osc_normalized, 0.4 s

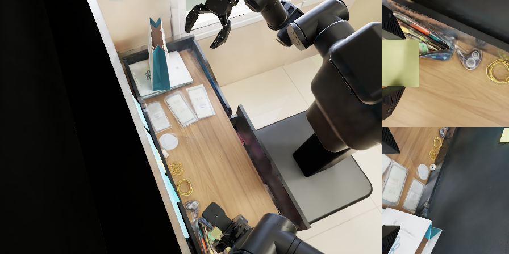R 295 -436 274, 71 37 -60, 47 -88 0, 108. L 435 176 85, 4 -10 -99, -91 -41 0, 75. Camera 564 187 1027, -16 -39 -91, -93 37 0

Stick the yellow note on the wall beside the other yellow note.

[0.488, 0.389, -0.012, -0.039, 0.061, 0.498, -0.91, -0.143, -0.256, 0.202, -0.449, 0.257, 0.272, -0.31]
